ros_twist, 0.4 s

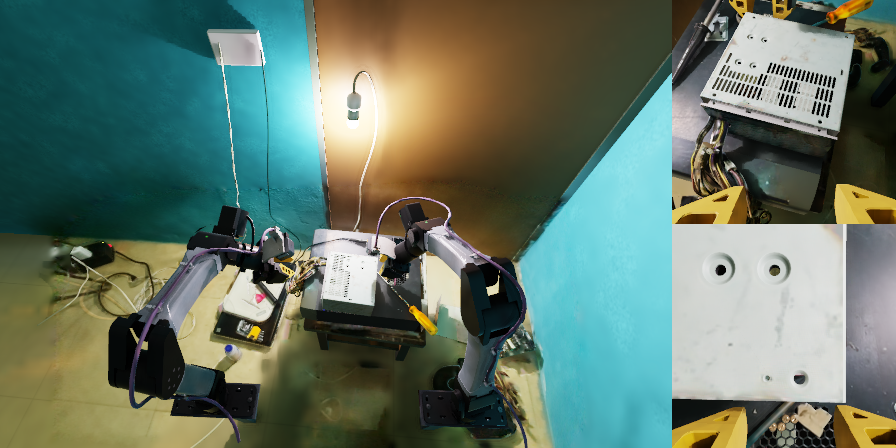R 361 -119 72, 1 50 -86, 100 -7 -3, 33. L 288 135 199, 12 -79 -61, -98 -18 4, 33. Camera -112 8 999, 55 1 -83, 3 -100 1

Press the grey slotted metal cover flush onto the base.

right_twist: {linear: {x: -0.029, y: 0.001, z: 0.012}, angular: {x: -0.31, y: 0.03, z: 0.01}}
right_gripper: {position: 0.034}
left_twist: {linear: {x: 0.024, y: -0.025, z: -0.111}, angular: {x: 0.00, y: 0.00, z: -0.15}}
left_gripper: {position: 0.034}
